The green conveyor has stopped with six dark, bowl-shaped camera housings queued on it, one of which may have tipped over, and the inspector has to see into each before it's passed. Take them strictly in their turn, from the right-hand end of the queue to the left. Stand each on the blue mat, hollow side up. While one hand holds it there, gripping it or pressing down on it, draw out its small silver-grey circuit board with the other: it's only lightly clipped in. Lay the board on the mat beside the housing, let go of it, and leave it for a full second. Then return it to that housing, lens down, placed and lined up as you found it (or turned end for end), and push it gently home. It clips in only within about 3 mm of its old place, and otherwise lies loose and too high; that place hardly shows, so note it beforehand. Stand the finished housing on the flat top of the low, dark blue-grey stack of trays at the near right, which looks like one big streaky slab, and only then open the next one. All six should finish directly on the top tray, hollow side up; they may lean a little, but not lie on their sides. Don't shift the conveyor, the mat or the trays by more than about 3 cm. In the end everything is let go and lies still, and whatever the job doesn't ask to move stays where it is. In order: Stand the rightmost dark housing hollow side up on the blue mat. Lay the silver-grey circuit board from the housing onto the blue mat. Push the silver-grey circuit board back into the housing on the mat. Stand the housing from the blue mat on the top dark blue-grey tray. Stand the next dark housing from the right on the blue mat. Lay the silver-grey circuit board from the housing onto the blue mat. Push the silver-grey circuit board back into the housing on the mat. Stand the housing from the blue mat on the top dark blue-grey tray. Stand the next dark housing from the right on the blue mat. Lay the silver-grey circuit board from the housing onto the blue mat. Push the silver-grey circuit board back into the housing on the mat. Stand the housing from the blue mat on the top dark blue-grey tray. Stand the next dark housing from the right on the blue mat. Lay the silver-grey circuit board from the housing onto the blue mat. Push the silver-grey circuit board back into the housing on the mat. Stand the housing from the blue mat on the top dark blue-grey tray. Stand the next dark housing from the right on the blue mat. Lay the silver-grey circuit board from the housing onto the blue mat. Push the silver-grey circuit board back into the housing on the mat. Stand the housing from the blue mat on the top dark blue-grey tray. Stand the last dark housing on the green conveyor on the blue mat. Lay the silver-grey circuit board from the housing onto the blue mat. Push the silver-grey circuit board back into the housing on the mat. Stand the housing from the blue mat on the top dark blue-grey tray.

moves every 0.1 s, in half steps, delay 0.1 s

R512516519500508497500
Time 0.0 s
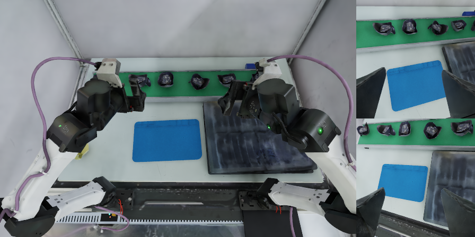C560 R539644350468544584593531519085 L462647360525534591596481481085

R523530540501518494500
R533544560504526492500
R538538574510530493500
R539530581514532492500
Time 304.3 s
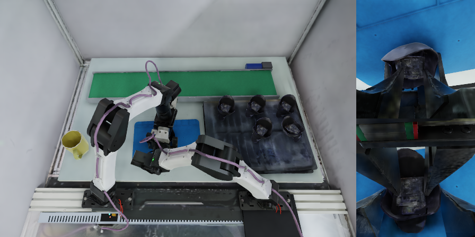C560 R483733363519522596598499481076 L484727361507600497598493480028

L549426531522500509500
L500500500500500500500
L500500500500500500500
L484506492
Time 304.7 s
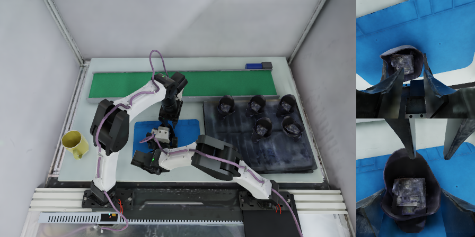C560 R483733363519522596598499481076 L488721366506600504597495478029

L501474514506498498500
L509470516509500496500
L506474511508500497500
L505476506506500498500
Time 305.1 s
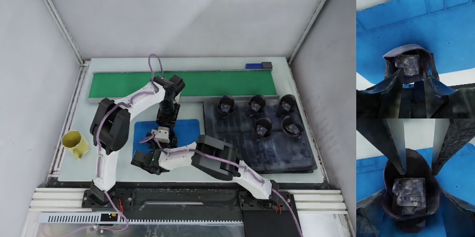C560 R483733363519522596598499481076 L486723365505600502598495479029

L505478506506500498500
L504478505506500498500
L501482504
L498486501
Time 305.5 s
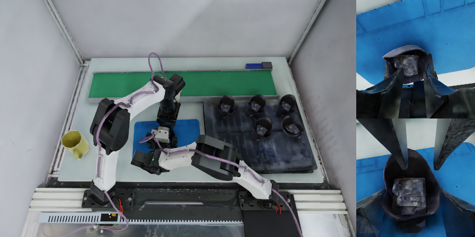C560 R483733363519522596598499481076 L487722366506600503598495479029

L498486501
L500488500
L499490498
L500492500
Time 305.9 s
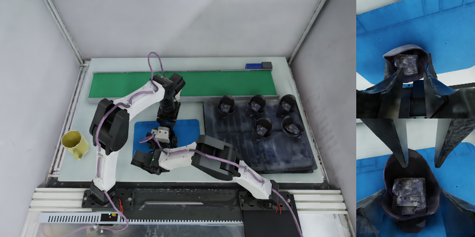C560 R483733363519522596598499481076 L487721366507600504598494479029

hold
hold
hold
hold
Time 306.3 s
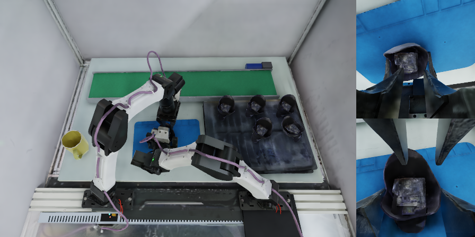C560 R484733363519522596598499481076 L487720366507600505598494479029

L494504495
L487504490500500497500
L481504484500500497522
L477504480500502497522
L484506489502502496516
L493516498
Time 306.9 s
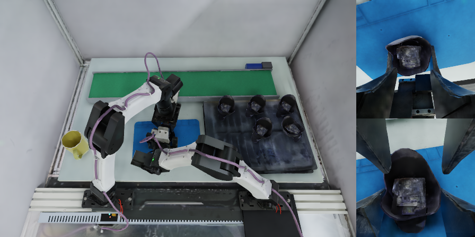C560 R484733363519522596598499481076 L484719363507600505598494479050

L500524500504502495500
L501528502
L500530500
L501526502499502498500
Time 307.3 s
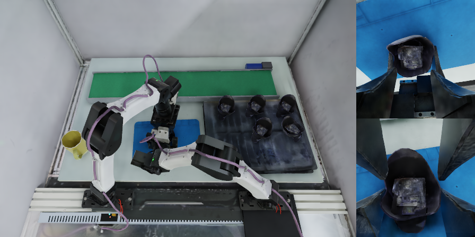C560 R484733363519522596598499481076 L484721363508600505598494479050

L501522502
L500518500
L500518500
L500518500
L500518500
L500518500
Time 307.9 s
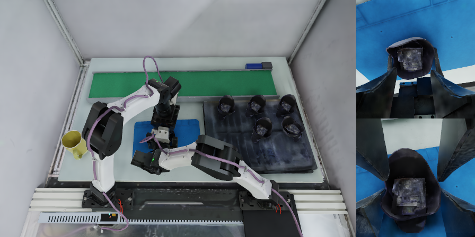C560 R484733363519522596598499481076 L484722363508599506598493479050

L499518498
L499516498
L499512498
L500508500
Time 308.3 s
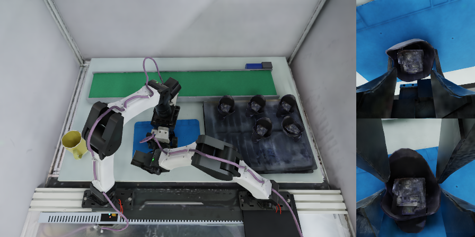C560 R484733363519522596598499481076 L484723363508599506597493478051

L500508497
L500508497
L500506497
L499502498
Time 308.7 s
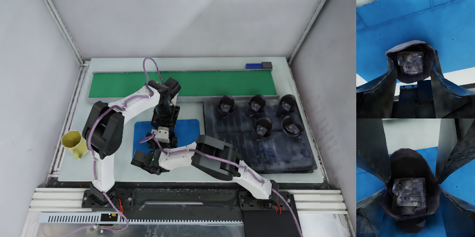C560 R484733363519522596598499481076 L484724363509599505597493478051

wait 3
L496502495
L496506491498498501500
L493510488497496502500
L496506491
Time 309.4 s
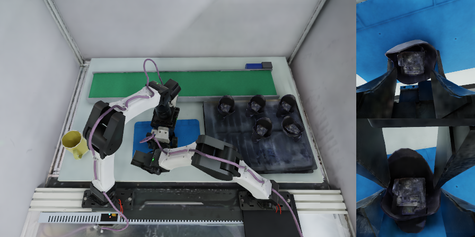C560 R484733363519522596598499481076 L483725362508600504597493478051

L499506496498496501500
L499510498
L501506502
L501506502
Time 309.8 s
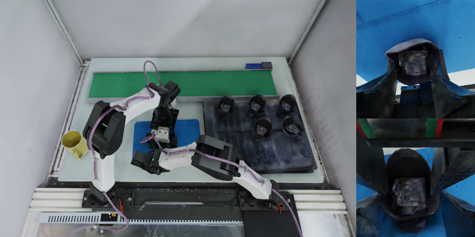C560 R484733363519522596598499481076 L483727361507600502597494478051

hold
hold
hold
hold
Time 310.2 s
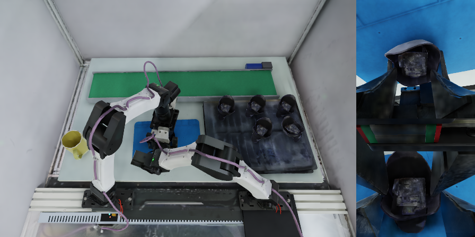C560 R484733363519522596598499481076 L483727361507600503597494478051

hold
L502504499498498501500
L502508499
L502514499497500502500
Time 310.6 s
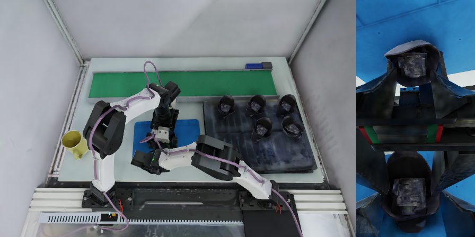C560 R484733363519522596598499481076 L483727361507600502598494480051

L502516499494500502500
L502516496494500502500
L502516496
L500508497
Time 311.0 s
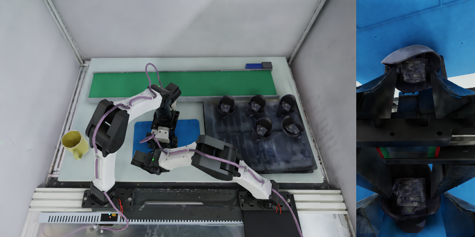C560 R484733363519522596598499481076 L483730360506600500598494480051

L498504497
L498502497
L498502497497502502494
L498502497497502502494
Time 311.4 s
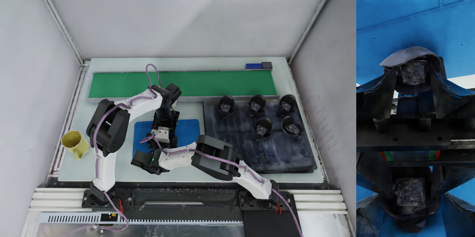C560 R484733363519522596598499481076 L483731360506600499598494480050

L498502497
hold
L498494501
L500500500
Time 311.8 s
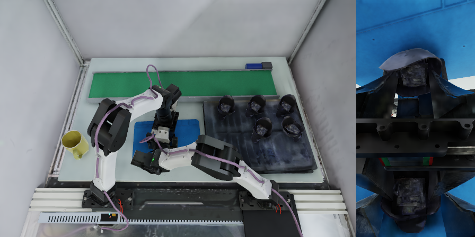C560 R484733363519522596598498481076 L483732360506600498598494480045

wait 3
L498496501
L497494502501502502500
L497494502501502502484
L497494502501502502484
L500494503503502500488
L502494503502502499491
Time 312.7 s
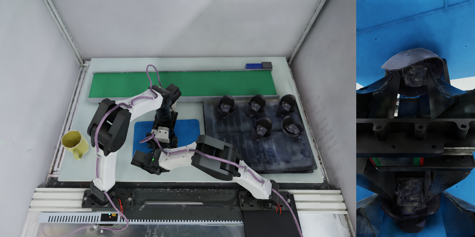C560 R484733363519522596598498481076 L483732360505600498598495480039

L502494503502502499491
L502494503502502499491
L502494503
L502496503
L501496502
L501498502
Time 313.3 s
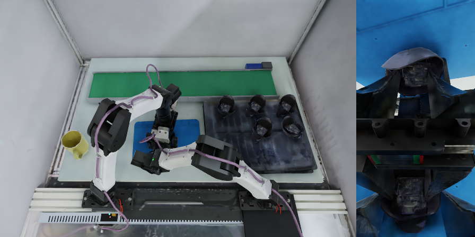C560 R484733363519522596598498481076 L483731360505600498598495480039

L501498502
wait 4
L501488502
L500480503
L499464508503500500490
L498450511
L510432517511500502490
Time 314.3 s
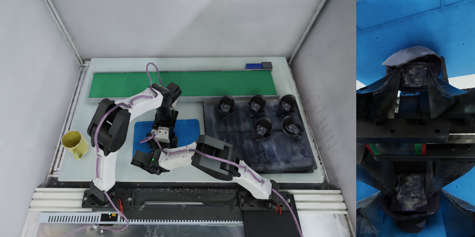C560 R484733363519522596598498481076 L483729361505600499598495479039

L520418520514500505490
L546432521518500507490
L565454516519498508490
L568486504514498512490
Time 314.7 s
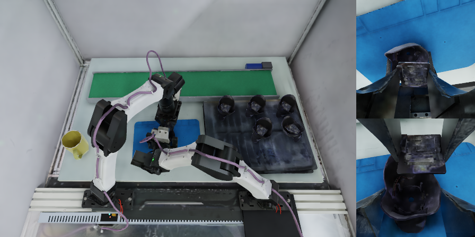C560 R484733363519522596598498481076 L489718367508599508597494477039

L570518503509494516490
L569534508509492516490
L566536515511490514490
L550548513512490513490
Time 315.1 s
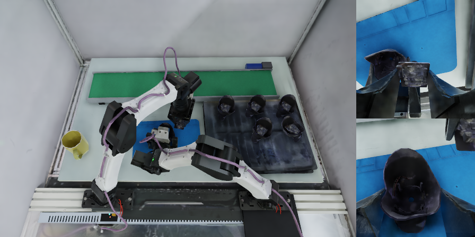C560 R484733363519522596598498481076 L502716368506599515597498475039

L532558509513490510490
L516566508513490510490
L513568510512492509490
L513558510510492507490
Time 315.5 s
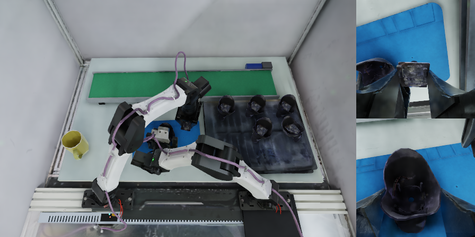C560 R484733363519522596598498481076 L507721369503598520597502476039

L512554509508494507490
L505552506506494505490
L502552503505494506490
L500552500503494508490
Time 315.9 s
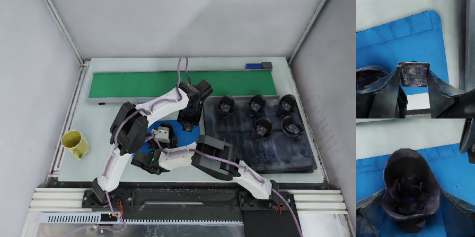C560 R484733363519522596598498481076 L508726370502597524597503476039

L501548502504496505490
L500550500504496505490
L499550498502496506490
L500540500502496506490
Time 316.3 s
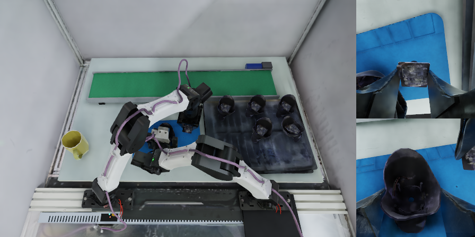C560 R484733363519522596598498481076 L508729370502597524597504477039

L501532502504496505490
L500532500502496506490
L499532498502496506490
L498530497502496506490
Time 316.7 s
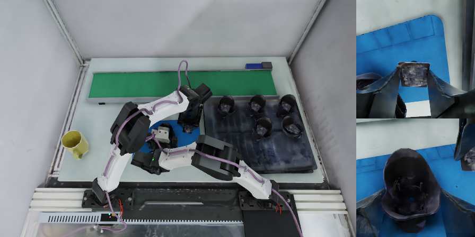C560 R484733363519522596598498481076 L509729371503597525597503477039

L498530497500496507490
L498528497500496507490
L499520498
L498508501
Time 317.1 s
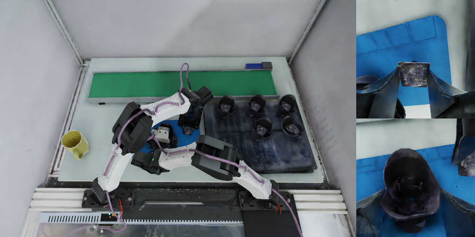C560 R484733363519522596598498481076 L508733370500597525597506478039

L498498501
L500494500
L500494500
L500494500
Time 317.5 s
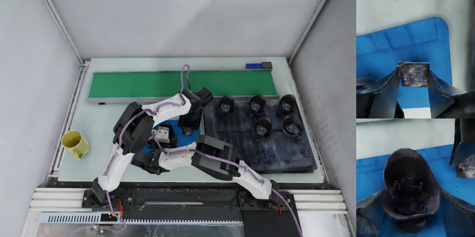C560 R484733363519522596598498481076 L508734370498597525597507479039

L500494500
L500494500
L500494500
L500494500
L500494500
L500494500
L500500500
L500506500
L500508500
L500510500498500501490
L500512500
L500510500
L502510499
L500510500
L500510500498500501525
L500510500498500501525
L502510499498500501521
L502510499
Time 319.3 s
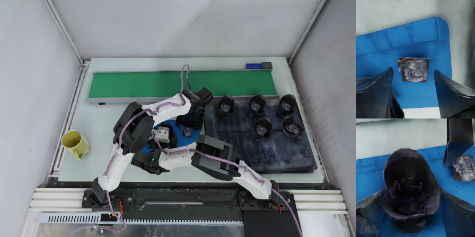C560 R484733363519522596598498481076 L508734370498597525597507479062

L500510500
L502506499
L503502500
hold
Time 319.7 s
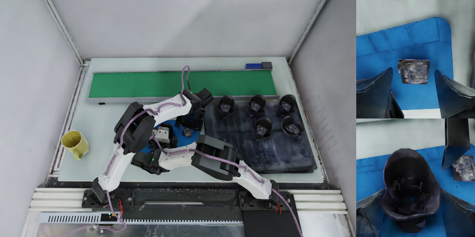C560 R484733363519522596598498481076 L508735370497597524597508479062

hold
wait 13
L500500500500500500467
L500500500500500500467
L500500500500500500475
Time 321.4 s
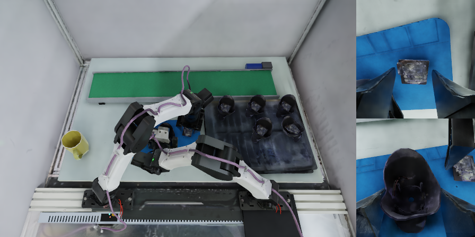C560 R484733363519522596598498481076 L508735370498597525597508479047

L500500500500500500491
L500500500500500500491
L500500500500500500491
L500474500499500498490
L500448500496500498490
L488416497488500497490
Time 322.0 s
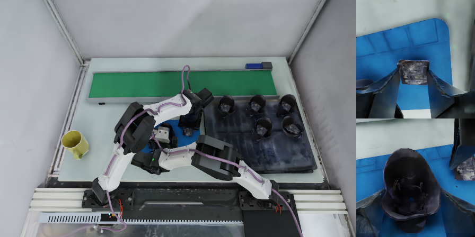C560 R484733363519522596598498481076 L509734371498597525597507479039

L470396487480500497490
L434418472474500499490
L401444465471502502490
L392462464474502502490
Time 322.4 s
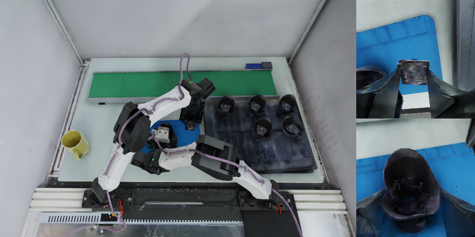C560 R484733363519522596598498481075 L509723371502598521598502479039

L392466464476504498490
L399470466478506494490
L408476464480506493490
L419492466482506493490
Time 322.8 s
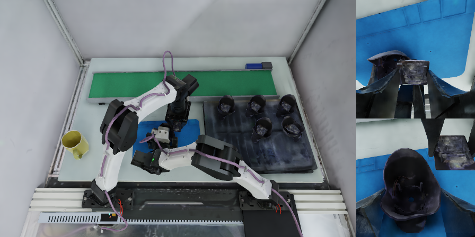C560 R484733363519522596598498481075 L494721368501600510598501481039

L436504468485506494490
L449512469487508492490
L460510477488508491490
L472500486493506490490
